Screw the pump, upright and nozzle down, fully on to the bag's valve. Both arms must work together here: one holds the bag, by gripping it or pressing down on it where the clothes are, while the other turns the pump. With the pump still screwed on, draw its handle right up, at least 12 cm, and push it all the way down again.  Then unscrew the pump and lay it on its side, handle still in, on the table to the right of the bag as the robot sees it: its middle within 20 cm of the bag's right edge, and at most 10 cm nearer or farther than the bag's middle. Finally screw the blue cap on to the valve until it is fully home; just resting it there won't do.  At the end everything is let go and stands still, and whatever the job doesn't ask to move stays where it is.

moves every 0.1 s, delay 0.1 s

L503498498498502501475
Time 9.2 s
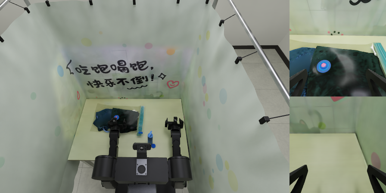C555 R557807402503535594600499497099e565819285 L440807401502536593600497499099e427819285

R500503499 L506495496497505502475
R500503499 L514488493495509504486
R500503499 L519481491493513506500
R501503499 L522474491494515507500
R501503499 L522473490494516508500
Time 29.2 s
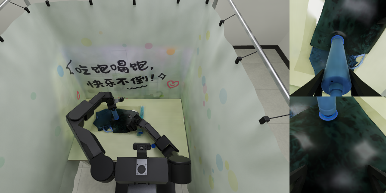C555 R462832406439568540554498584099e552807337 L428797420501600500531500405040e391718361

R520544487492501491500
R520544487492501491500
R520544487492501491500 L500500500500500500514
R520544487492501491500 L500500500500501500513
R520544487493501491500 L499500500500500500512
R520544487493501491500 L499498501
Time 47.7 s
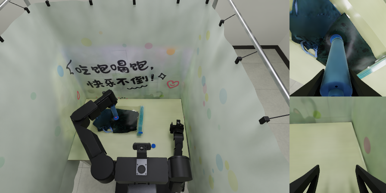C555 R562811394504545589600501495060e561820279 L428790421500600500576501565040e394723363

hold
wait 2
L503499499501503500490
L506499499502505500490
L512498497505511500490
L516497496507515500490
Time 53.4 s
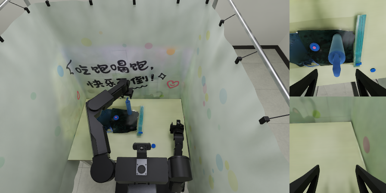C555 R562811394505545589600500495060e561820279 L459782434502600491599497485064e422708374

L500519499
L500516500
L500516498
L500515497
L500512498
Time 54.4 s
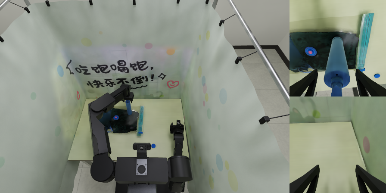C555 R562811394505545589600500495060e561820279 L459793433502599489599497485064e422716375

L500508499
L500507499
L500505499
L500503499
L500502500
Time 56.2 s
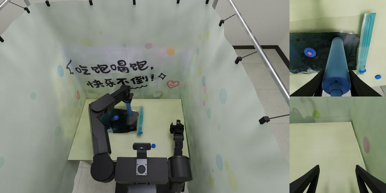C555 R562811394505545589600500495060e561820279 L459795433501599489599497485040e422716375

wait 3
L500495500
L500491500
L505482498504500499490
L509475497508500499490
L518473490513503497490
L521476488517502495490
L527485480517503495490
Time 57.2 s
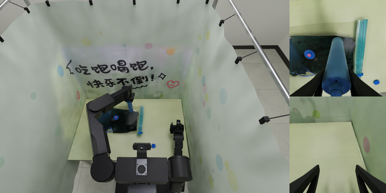C555 R562811394505545589600500495060e561820279 L464788432502600508599499486040e419713374

L532490478518504495490
L536498476518505495490
L534506475517504495490e491528501
L521510479508504496490e493525502
L523510479507503495490
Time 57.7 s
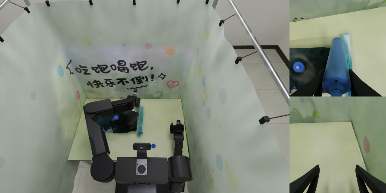C555 R562811394505545589600500495060e561820279 L479790423509593536598498481040e415719373

L523503487515500496490
L523503485510503496490
L530511477509505496490
L531507483516502496490
L526507483509503496490
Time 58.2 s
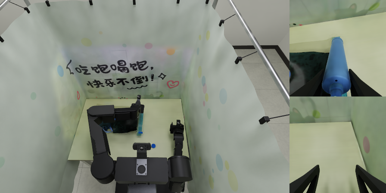C555 R562811394505545589600500495060e561820279 L487793419511579561599499483040e417732375

L527513481509504496490
L523511489516501496490
L519514486508501496490
L523520481508503496490
L521514490517501496490
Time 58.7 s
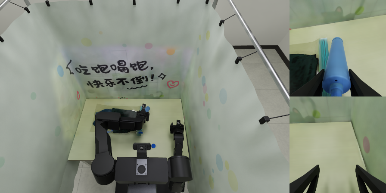C555 R562811394505545589600500495060e561820279 L498800413518563576598499479040e424751374

L516517489508501497490
L519524485507502498490
L517517493516500497490
L514520491509500498490
L514527487508500499490
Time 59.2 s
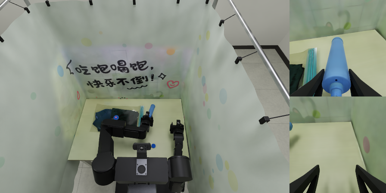C555 R562811394505545589600500495060e561820279 L508810406523545586597497476040e431770369

L515519494516500498490
L513520494509499498490
L513526491508499498490e513537476
L513518497515499498490e512536474
L508525495506498499490
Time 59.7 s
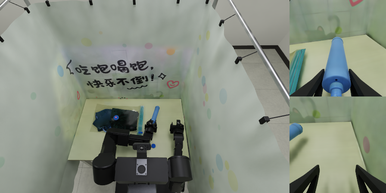C555 R562811394505545589600500495060e561820279 L516817402526518595596499474040e437786360

L504524497504498500490
L501514503506498500490
L502514503504498500490
L501512501
L498509504
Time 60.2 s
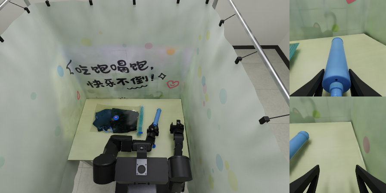C555 R562811394505545589600500495060e561820279 L519827399526513596596500474040e441795352

L498505506
L498505505
L499506503e500507492
L499505503e500507492
L497507503
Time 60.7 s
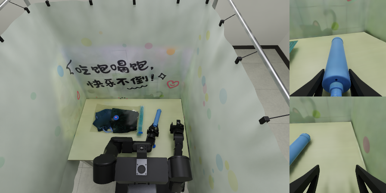C555 R562811394505545589600500495060e561820279 L519830400526512596596500474040e441797350

L497505504
L497504504
L497504503
L497503503
L497503503
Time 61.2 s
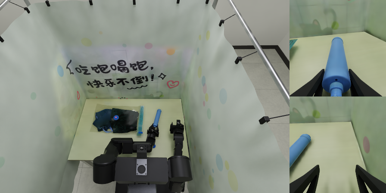C555 R562811394505545589600500495060e561820279 L520830400526511596597500474040e442798349

L497503503
L497503503
L497503502
L497503501
L497502501
L497502500
L498502500
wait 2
L499501500500500500527
L500501500501500500527
L500499500501500500524
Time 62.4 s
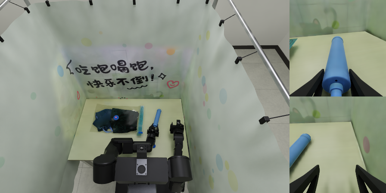C555 R562811394505545589600500495060e561820279 L519832400525512596597500475059e442799349

L501496501501500499506
L502495501
L502495501
L501497501
L500495497
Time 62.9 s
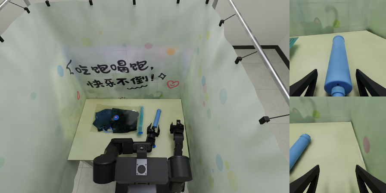C555 R562811394505545589600500495060e561820279 L519832401525512596597500475064e442799348

L498493494
L500483492
L499474492
L501476493499503501495
L503485492497505502495
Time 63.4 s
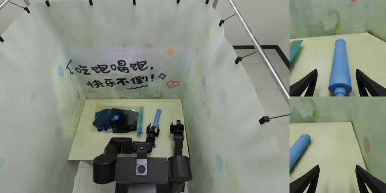C555 R562811394505545589600500495060e561820279 L518824398523514596597500476063e441796351

L501491488493507505500
L499491485489508507500
L500485484488509507500e493471524
L503483481487510507500e497469524
L502486479487510507500
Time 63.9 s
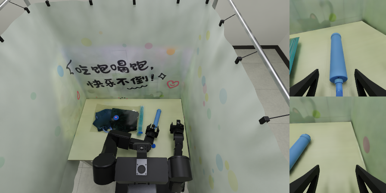C555 R562811394505545589600500495060e561820279 L518820392530537588594505465060e439784361

L500488480487510508500
L499490480487510508500
L499494478486510508500
L498497478487509508500
L497498478487509508500
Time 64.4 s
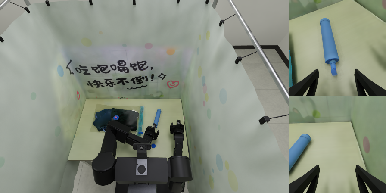C555 R562811394505545589600500495060e561820279 L517818382534563570587508451060e440768371

L498499478486509508500
L499498478487509508500
L499498479487509509500
L498499478486509509500
L500497479487509508500e502485505
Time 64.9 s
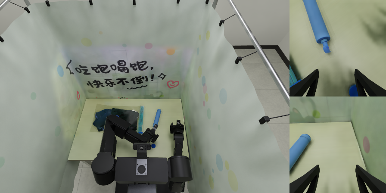C555 R562811394505545589600500495060e561820279 L515819372530584545578505438060e440757375

L501498478486509508500e502488503
L501501480487507507500
L500502483488505509500
L502507484488502510500
L503511487490501509500
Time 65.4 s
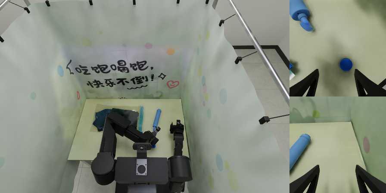C555 R562811394505545589600500495060e561820279 L513821359518597517570500428060e443752377

L502510494494500507500
L500510495495499507500
L500509493494499507500
L501509494495500505500
L500509495496500505500
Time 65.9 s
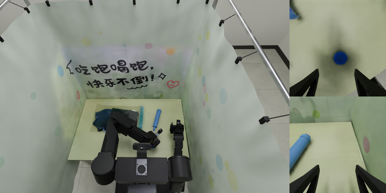C555 R562811394505545589600500495060e561820279 L514824356508599507570499429060e448751377

L498509495496499506500
L499506496498500503500
L499506496498500503500
L498508494496500505500
L499508494496500504500
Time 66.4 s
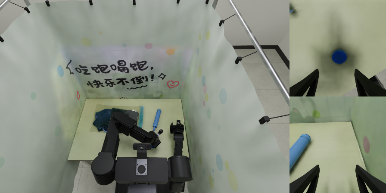C555 R562811394505545589600500495060e561820279 L513826354502600502571500430060e450752377

L500505496
L498505496
L498504497
L498504497
L498504497
L498504497
L499503498
hold
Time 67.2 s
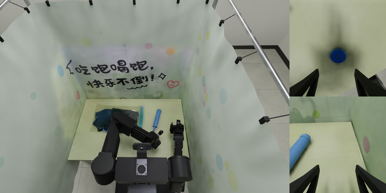C555 R562811394505545589600500495060e561820279 L513828354501600501571500430060e451752377

hold
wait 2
L501506499
L502512499
L502518500
L503517501
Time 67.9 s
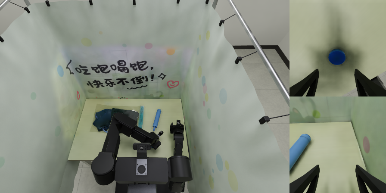C555 R562811394505545589600500495060e561820279 L514832352500600499571499429060e452755376

L502515503
L503511504
L502508504
L502507503
L501507503
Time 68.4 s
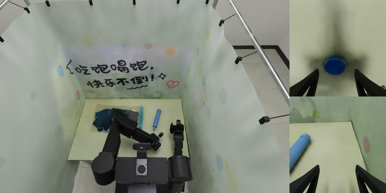C555 R562811394505545589600500495060e561820279 L514838352500600499571499430060e453759375

L501508503
L501505503e497509497
L501504503e497509497
L500504501
L499502503
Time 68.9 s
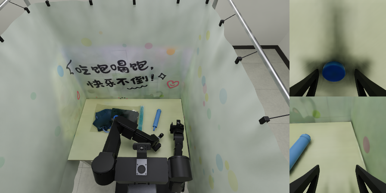C555 R562811394505545589600500495060e561820279 L514840352499600500571500429060e453761374

L500502503
L501501502
L500501502
L500502503
L500502503
L500501502
L500501502
L501501502501500499460
L501501502501500499460
L500502502500500500460
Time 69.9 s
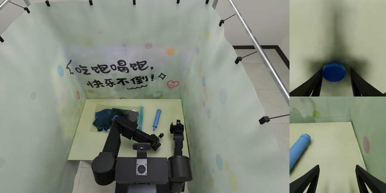C555 R562811394505545589600500495060e561820279 L515840353500600500571500429035e453762374

L500501501500500500466
L500501501500499500466
L500501501500499500466
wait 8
L499497501500498500490
L499492501501497500490
L495479504501495499490
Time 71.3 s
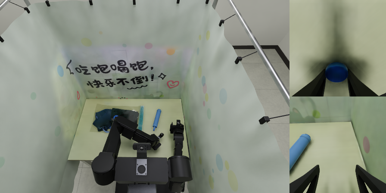C555 R562811394505545589600500495060e561820279 L514840353499600501572501431035e452761374

L493466507501494499490
L494470507501496498490
L490473514502496498490
L480475515501494499490
L478474518501494499490
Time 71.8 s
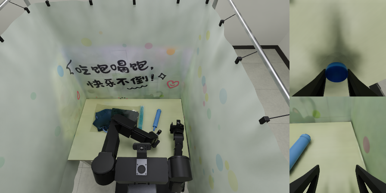C555 R562811394505545589600500495060e561820279 L509830356499600501579501438035e446757375

R494501500499499500540 L476480522502494499490
R489501501499497500540 L474487522502494499490
R485500502499495499526 L470491523501493499490e461494497
R475501502498493499507 L469492525501493499490e460494496
R466501503497490498500 L471493526503493498490
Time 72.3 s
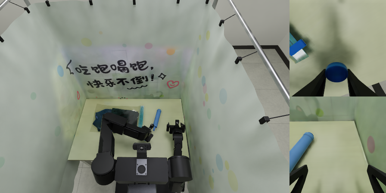C555 R557812394500547588600499500099e561820279 L496825366499600501585501447035e431752376

R461501504497489498500 L469494525502493499490
R475498504500493499500 L481494518502496499490
R474496506500493500500 L481493520502495500490
R468499505498491499500 L479493522502495499490
R458498507498489499500 L471493529503493499490
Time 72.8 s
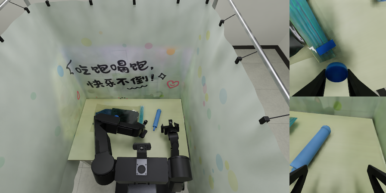C555 R542814394488552585599497516099e560820282 L486825372501600501588500452035e418751373

R470499506499492499500 L473494525503493500490
R471501506499492499500 L477493523503493500490
R467503505497491498500 L478493523502494499490
R459501507497489498500 L471493528502493499490
R470498507499492500500e500500519 L474493525503493500490
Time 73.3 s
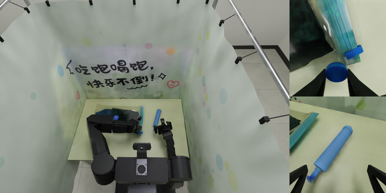C555 R526815395476556579595496532099e558820288 L473826382501600502592500461035e408748369

R472500506498492499500e502499519 L476493524503493500490
R466503504497489498500 L477493523502494499490
R461502506497488498500 L470492528502492500490
R472500505498492499500 L473493524502493501490e482496490
R469500505498492500500 L477492523502494500490e484498491
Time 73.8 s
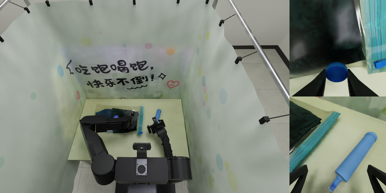C555 R512816396467561572589494546099e557820297 L461825391499600503595502470035e399746365

R464502504497490500500 L477494524503494498490
R457501506497488500500e495496529 L468497524502492500490
R469499505498492500500e500496524 L472497519501492501490
R471501505498491498500 L476496519501493500490
R467503503497490498500 L476494522502494499490
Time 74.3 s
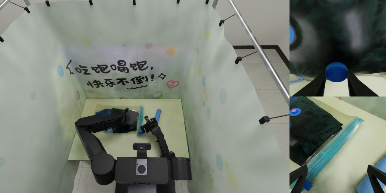C555 R497817397457564563581496559099e554819306 L451825399500600505597501477035e393745362

R461503505497488498500 L467494527502492499490
R468500504498491500500 L472494521502493500490
R470501505497492499500 L475495521502493500490
R466504503496490498500e496491530 L477495522502494499490
R457502505497488499500e494488536 L470495526502491500490
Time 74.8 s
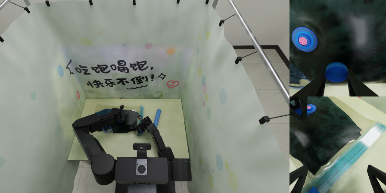C555 R481819397449569551569499572099e551817315 L441826407501600505599500484035e390745359

R473501505499492498500 L474495519502492500490
R478512504497492498500 L478499517502493500490e495505495
R471519501496489498500 L481504517502493499490
R476516503497492498500 L484507514502493500490
R486515503498495499500e505492518 L488506509501495500490
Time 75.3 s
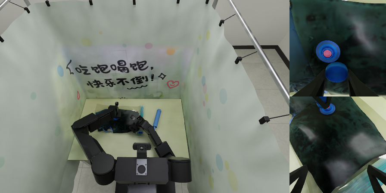C555 R468825399444573540558499582099e549814325 L429829415499600507600501496035e388746358

R493522501499496500500e511493513 L495503508501496499490
R503529501500498497500 L498501506501497499490
R510531500499500497500 L502499504
R508527496 L505495504
R509525494 L505495504
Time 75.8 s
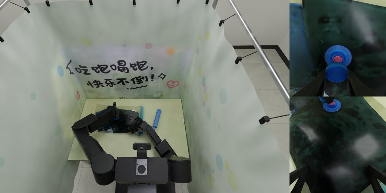C555 R466832399441571539554499584099e551812328 L427831416499600507600501499035e388748357

R510524493498500497500 L505495504
R510526492497500496500 L504496503
R511529491497501496500e512500497 L502497502
R512531490496501496500e512500497 L501498501
R513533488495499495500 L501498501
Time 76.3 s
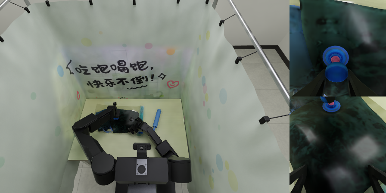C555 R466833399439567542555498584100e553812328 L428830416500600507600500499035e389748358

R514535489494500494500 L501498501
R515538488493500494500 L500498501
R516541487493500494500
R516541487493501494500
R516541488492501493500
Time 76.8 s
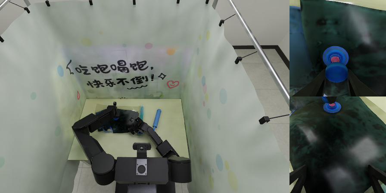C555 R466833399437565543554497584100e554812328 L428830416500600507600500499035e389748358

R515541487492501493500
R516541487492501493500
R515541487492501493500
R516541487492501493500
R515541487492501493500
R515541487492501493500
R515541487492501493500
R515541487492501493500 L499502501
R515541487492501493500 L499503502
R515541487492501493500 L499505503
R515541487492501493500 L499506503
R515541487492501493500 L501508502
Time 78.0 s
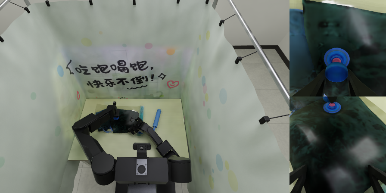C555 R466833399437565543554497584100e554812328 L428830418500600508600500499035e389748358

R515541487492501493500 L501509500
R515541487492501493500 L501511499
R515541487492501493500 L501513497
R515541487492501493500 L501514496
R515541486492501493500 L502513497
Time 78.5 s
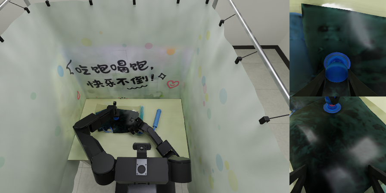C555 R466833399437565543554497584100e554812328 L427833419500600509600500500035e390749358

R515541487492501493500 L501509497
R515541486492501493500 L501507497
R515541486492501493500 L501505497
R515541486492500493500 L501505497
R515541486492500493500 L501505498
R516541487492501493500 L501505497
R516541487492501493500 L501504498
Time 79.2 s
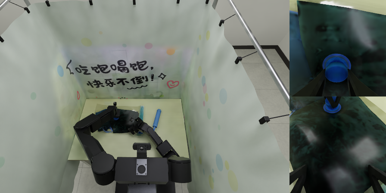C555 R466833399437565543554497584100e554812328 L428834418500600508600500500035e390750358

R516541487492501493500 L501503499
R516541487492501493500 L501502499
R516541487492501493500 L501502499
R516541487492501493500 L501501499
R516541487492501493500 L501501499
R516541487492501493500 L501501499
R516541487492501493500
R516541487492501493500
R515541487492501493500 L500502500497500500490
R516541487492501493500 L499504500493500500490
